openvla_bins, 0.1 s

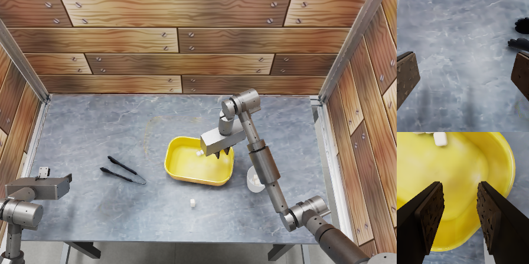R 82 73 1204, 0 47 88, 90 -38 21, 27. L -466 152 1114, 3 -12 99, 100 0 -3, 78. Camera 1188, -1 -49 -87

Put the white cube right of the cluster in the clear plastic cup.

118 128 142 128 125 121 86 128 128 128 128 128 128 255
